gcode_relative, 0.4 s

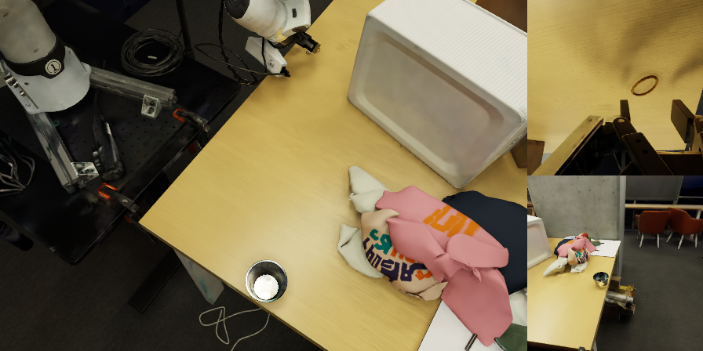R 399 541 34, 17 68 -71, -97 23 -1, 45. Camera 796 -225 751, -30 41 -86, 81 59 0

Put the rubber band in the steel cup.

G91 G1 X0.6 Y3.5 Z-9.3 A0.0 B0.0 C0.0 S45.1
